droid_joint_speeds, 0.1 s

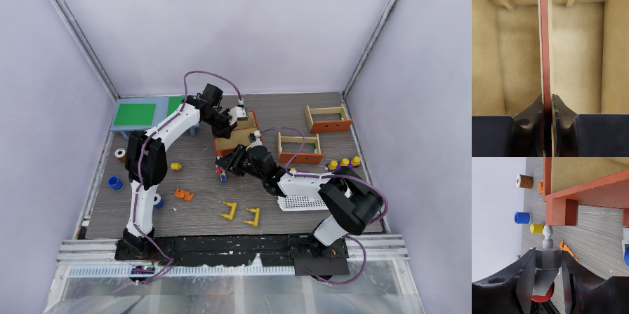R joints 43 88 37 32 -6 65, 276 33 139, 60 73 -33, 10 -48 -87, 24. L joints -29 126 110 -48 29 47, 421 7 112, 11 -62 -78, -99 -14 -3, 8. Camera -164 -24 929, 51 0 -86, -1 -100 -1

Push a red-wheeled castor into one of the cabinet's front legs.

[-0.07, 0.13, 0.14, 0.03, -0.02, 0.00, 1.00, 0.00, 0.00, 0.00, 0.00, 0.00, 0.00, 1.00]
